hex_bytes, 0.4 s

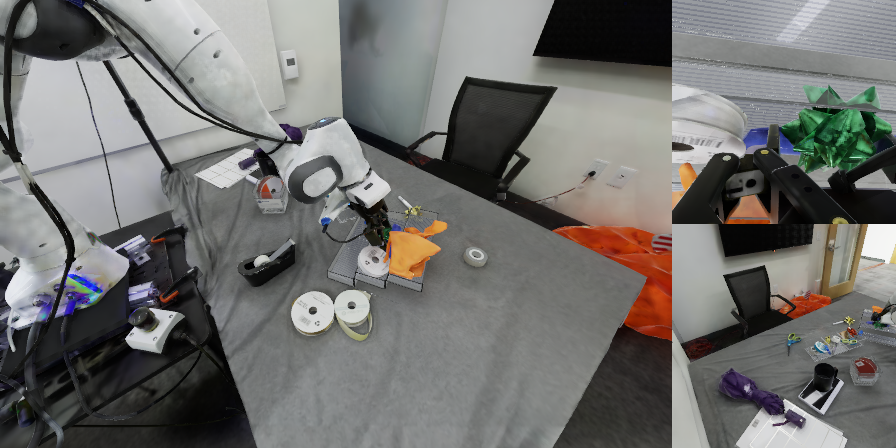R 111 474 458, 41 91 -5, 27 -7 96, 69. Camera 537, -4 67 74, 100 6 0

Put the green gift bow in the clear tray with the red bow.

8218028218027F6803369
